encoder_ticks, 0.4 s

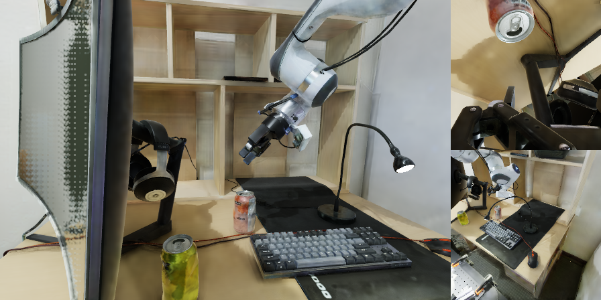R joints 14 28 -6 -100 56 118 -83, 634 259 223, -4 70 -71, -84 36 40, 88. Camera 23 414 351, 97 -16 -15, -16 -99 1
2206,2367,1985,908,2689,3390,1102,88

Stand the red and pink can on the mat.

2269,2283,1967,744,2630,3629,984,88
